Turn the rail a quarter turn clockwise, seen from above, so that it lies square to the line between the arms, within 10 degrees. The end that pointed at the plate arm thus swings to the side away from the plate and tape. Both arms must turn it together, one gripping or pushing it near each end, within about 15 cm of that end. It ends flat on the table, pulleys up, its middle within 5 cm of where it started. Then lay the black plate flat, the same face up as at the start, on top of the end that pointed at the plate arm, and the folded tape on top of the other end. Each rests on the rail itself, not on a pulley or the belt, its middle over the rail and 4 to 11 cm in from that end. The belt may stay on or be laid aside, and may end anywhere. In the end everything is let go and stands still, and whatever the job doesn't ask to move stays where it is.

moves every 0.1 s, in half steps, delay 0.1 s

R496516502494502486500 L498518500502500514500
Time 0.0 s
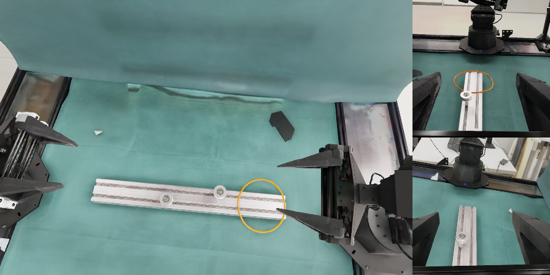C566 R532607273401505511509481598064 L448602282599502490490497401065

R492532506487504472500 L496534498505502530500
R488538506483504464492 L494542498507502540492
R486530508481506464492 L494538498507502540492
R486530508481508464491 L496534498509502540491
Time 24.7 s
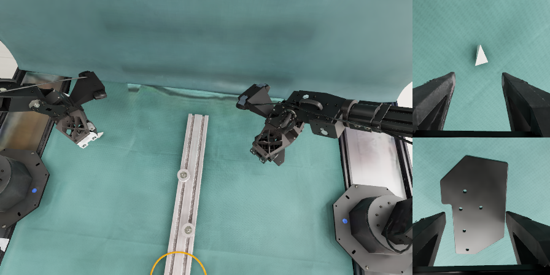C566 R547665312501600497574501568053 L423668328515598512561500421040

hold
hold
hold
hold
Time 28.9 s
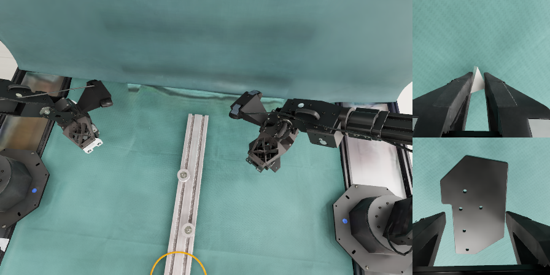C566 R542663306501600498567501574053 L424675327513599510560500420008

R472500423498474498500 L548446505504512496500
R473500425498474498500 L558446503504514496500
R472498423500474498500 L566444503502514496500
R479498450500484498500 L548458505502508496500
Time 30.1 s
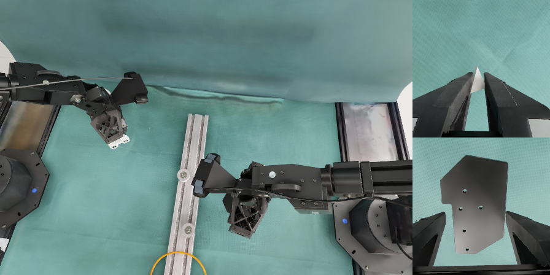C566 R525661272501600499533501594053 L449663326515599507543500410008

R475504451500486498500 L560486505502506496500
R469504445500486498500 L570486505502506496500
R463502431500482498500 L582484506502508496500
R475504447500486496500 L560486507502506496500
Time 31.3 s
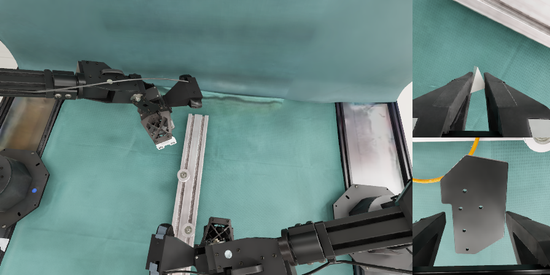C566 R507660244501600499511501599053 L479662325515599505532500405008

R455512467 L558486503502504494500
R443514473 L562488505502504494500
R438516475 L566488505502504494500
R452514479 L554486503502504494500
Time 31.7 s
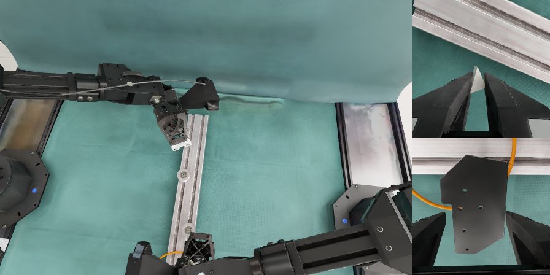C566 R498662238502600499509501600053 L487664325515599505530500404008

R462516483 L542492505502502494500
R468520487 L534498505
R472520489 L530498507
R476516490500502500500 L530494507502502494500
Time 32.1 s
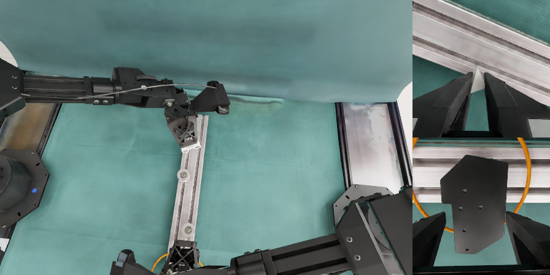C566 R491664235502600499509501600053 L492666324515599505528500404008

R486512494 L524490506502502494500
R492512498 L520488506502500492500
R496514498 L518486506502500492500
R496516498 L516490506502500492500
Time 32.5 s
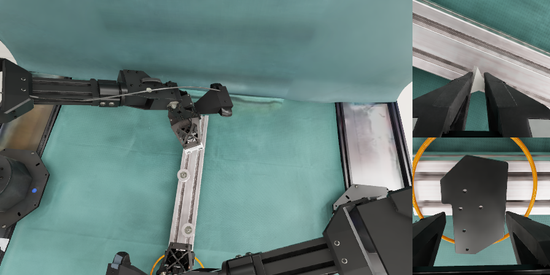C566 R489667235502600499510500600053 L494668324515599505528500404008

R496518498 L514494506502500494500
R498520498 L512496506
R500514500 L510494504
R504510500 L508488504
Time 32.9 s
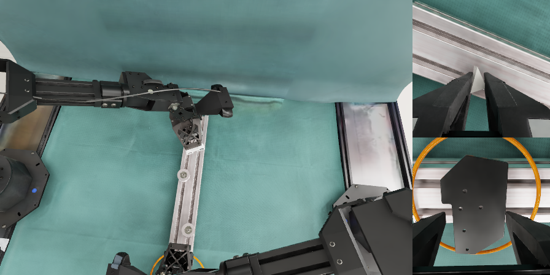C566 R488669234501600499510501600053 L495670324516599505528500404008

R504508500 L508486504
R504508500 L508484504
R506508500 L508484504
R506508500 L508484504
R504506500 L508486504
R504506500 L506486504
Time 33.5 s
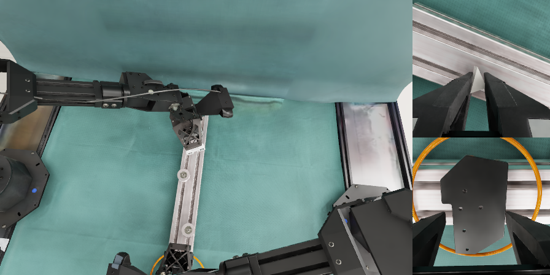C566 R488669234501600499510501599053 L495670325516599505528500404008

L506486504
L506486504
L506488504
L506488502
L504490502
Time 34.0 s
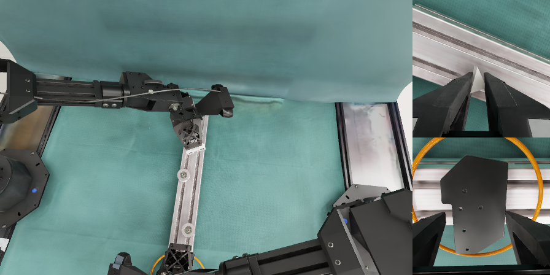C566 R489670234502600499510500599053 L495670325516599505528500404008

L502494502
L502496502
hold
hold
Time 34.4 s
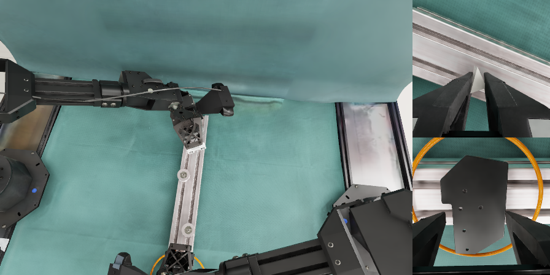C566 R489670234502600499510500599053 L496669325517598505528500404008

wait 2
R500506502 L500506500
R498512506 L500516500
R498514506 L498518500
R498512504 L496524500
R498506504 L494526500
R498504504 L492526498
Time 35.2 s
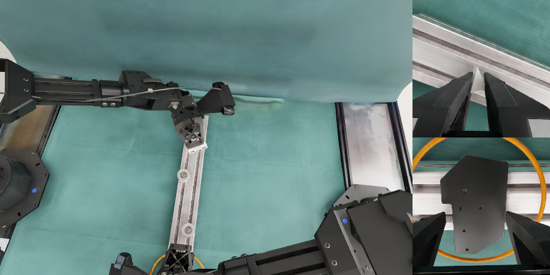C566 R489672234502600499510500599053 L497668325520598506528500404008

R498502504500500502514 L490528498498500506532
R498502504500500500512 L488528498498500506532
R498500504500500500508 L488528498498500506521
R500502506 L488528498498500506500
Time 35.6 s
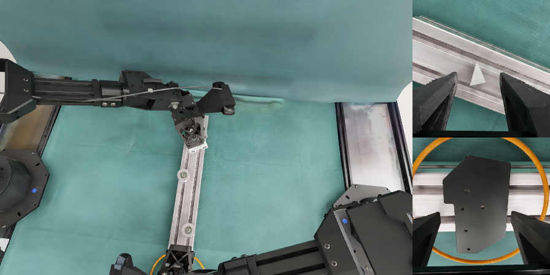C566 R488673234502600499510501599063 L497668325520598506528500404038

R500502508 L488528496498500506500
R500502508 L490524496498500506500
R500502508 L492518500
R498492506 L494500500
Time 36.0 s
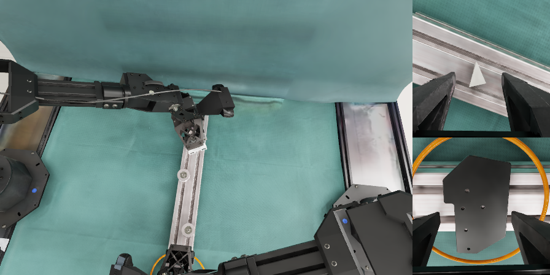C566 R489673234502600499510501600063 L497671325519598506528500404039

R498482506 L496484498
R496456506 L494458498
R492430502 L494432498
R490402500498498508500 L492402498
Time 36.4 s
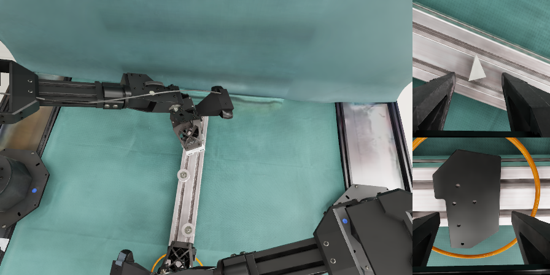C566 R490671236506600500511499599063 L494670324515599505528500404039

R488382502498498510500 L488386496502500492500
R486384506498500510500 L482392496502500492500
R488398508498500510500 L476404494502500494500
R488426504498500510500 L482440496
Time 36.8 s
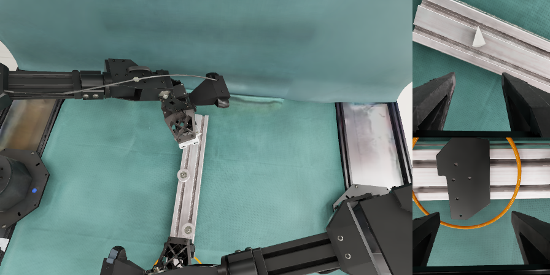C566 R490659237507600500510499599063 L491656323516599505528500404039

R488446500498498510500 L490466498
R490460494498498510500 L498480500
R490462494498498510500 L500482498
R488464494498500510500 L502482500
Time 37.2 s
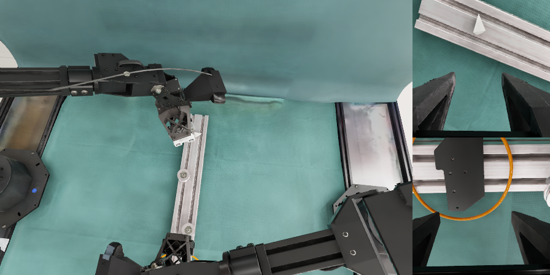C566 R490656238507600500510499599063 L489652323515599505528500404039

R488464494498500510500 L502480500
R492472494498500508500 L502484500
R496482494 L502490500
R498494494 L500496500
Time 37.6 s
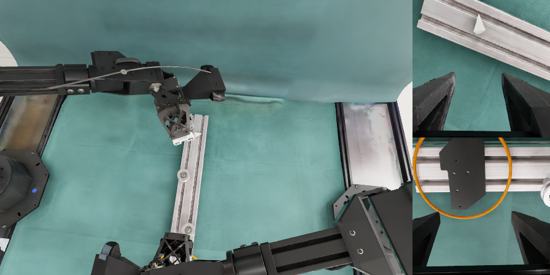C566 R489652238503600500510500599063 L489650323517598505528500404039

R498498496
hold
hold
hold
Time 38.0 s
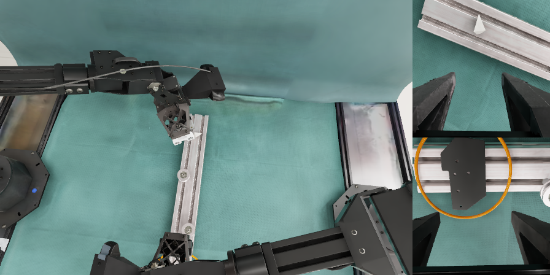C566 R488651238502600499510500599063 L489650323517598505528500404039

hold
hold
hold
hold
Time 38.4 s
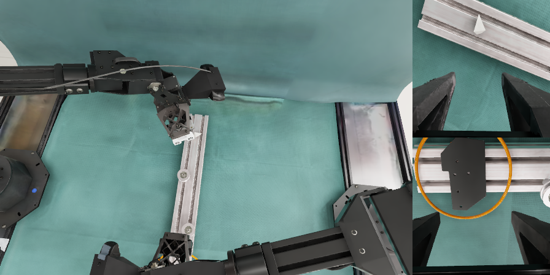C566 R488651238502600499510500599063 L489650323517598505528500404039

hold
hold
hold
hold
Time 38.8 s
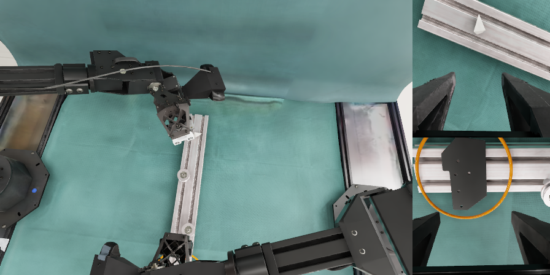C566 R488651238502600499510500599063 L489650323517598505528500404039

hold
hold
hold
hold
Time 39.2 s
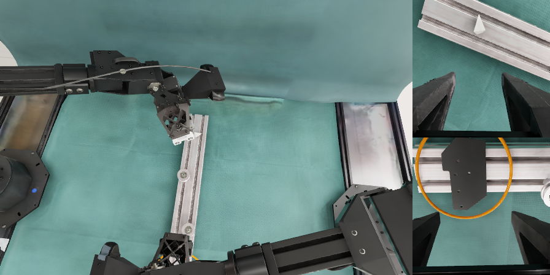C566 R488651238502600499510500599063 L489650323517598505528500404039

done
